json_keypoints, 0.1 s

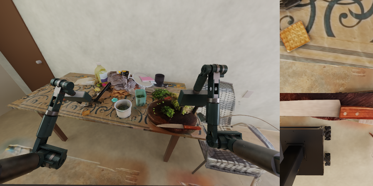R 527 -313 227, 1 0 -100, -1 -100 0, 74. L 652 407 179, 47 -3 -88, -7 -100 0, 80. Base. Camera 100 -2 673, 81 -1 -58, 0 -100 2
{"right": {"points": [526.2, -312.2, 347.3, 527.4, -265.8, 227.1, 526.3, -359.6, 227.5]}, "left": {"points": [596.1, 411.0, 285.0, 648.6, 357.2, 178.9, 655.7, 456.9, 179.0]}, "base": [0.0, 0.0, 0.000]}

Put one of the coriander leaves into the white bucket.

{"right": {"points": [526.2, -312.3, 347.4, 527.5, -266.4, 227.2, 526.3, -359.2, 227.6]}, "base": [10.2, 0.0, 0.009]}
